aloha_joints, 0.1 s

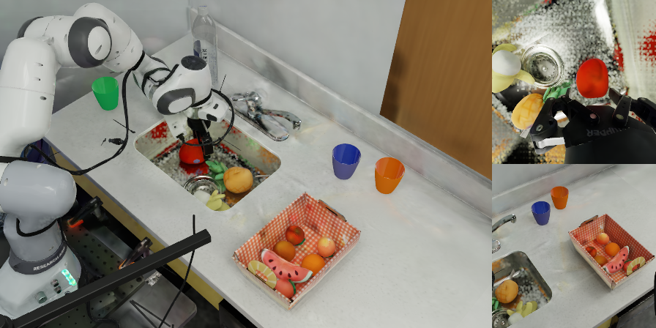R joints 32 49 -22 -109 37 152 9, 594 84 -106, 0 0 -100, 43 90 0, 88. Camera -265 -872 1288, 49 44 -75, 67 -74 0
[0.559, 0.862, -0.386, -1.907, 0.640, 2.659, 0.164, 1.00]

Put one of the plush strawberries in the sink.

[0.560, 0.855, -0.387, -1.915, 0.640, 2.660, 0.164, 0.99]
